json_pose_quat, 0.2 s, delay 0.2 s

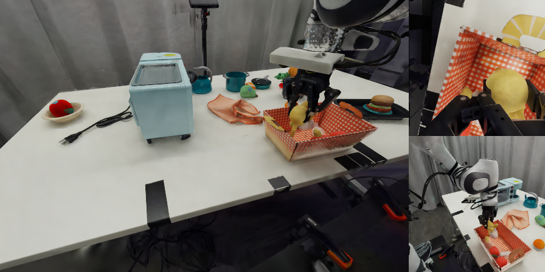R 408 -16 132, -3 1 -100, 99 14 -3, 44. Camera 141 390 382, 73 -31 -61, -41 -91 -2
{"arm": {"position": [0.408, -0.016, 0.132], "rotation": [0.013, -0.657, -0.753, 0.006], "gripper": 0.044}}

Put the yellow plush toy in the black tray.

{"arm": {"position": [0.404, -0.015, 0.214], "rotation": [0.002, -0.654, -0.756, -0.002], "gripper": 0.003}}
